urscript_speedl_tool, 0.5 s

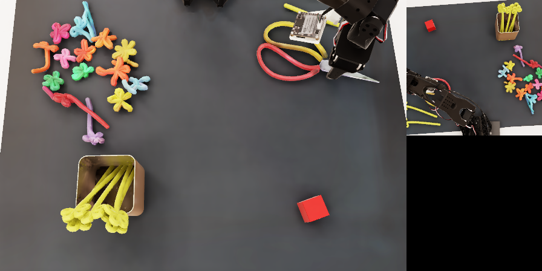R 209 548 243, 0 100 -1, 36 1 93, 16. Camera 561, 0 97 24, 100 0 0

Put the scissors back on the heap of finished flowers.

speedl(in_tool([-0.001, 0.000, -0.022, -0.01, 0.05, -0.03]), a=5)
rq_move(187)
